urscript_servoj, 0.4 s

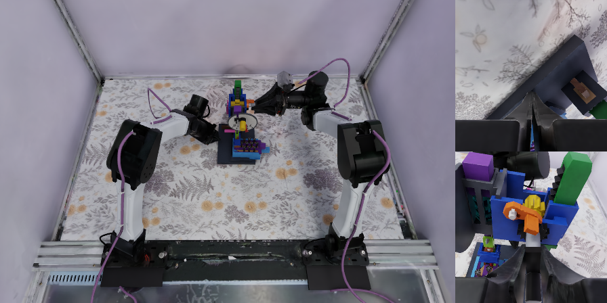R joints 9 115 72 40 -81 -13, 430 -73 211, 2 100 0, 98 -2 20, 16. L joints -24 120 79 -21 7 -80, 423 61 28, 39 -30 -87, 70 -52 49, 0. Camera -192 20 958, 51 0 -86, -1 -100 0
servoj([0.1490, 1.9992, 1.2645, 0.7056, -1.4053, -0.2215]) # right
rq_move(209) # right
servoj([-0.4147, 2.0960, 1.3846, -0.3648, 0.1305, -1.3886]) # left
rq_move(255) # left

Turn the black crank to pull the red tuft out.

servoj([0.1413, 2.0329, 1.3546, 0.6296, -1.4129, 0.1773]) # right
rq_move(253) # right
servoj([-0.4225, 2.1349, 1.3700, -0.3885, 0.1044, -1.3778]) # left
